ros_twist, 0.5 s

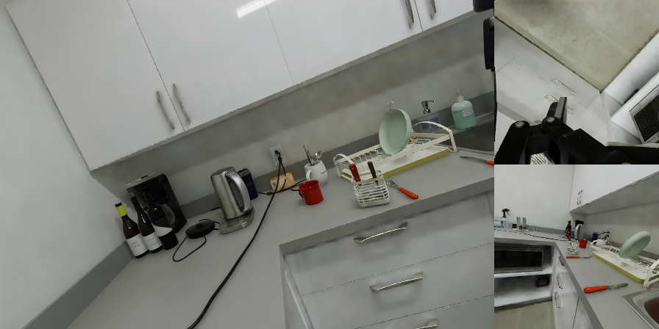R 406 135 320, 10 -4 -99, 20 98 -2, 87. Camera 393 634 414, 78 -61 -15, -62 -69 -37

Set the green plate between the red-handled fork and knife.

twist: {linear: {x: 0.079, y: -0.181, z: -0.009}, angular: {x: -0.03, y: -0.04, z: -0.32}}
gripper: {position: 0.087}
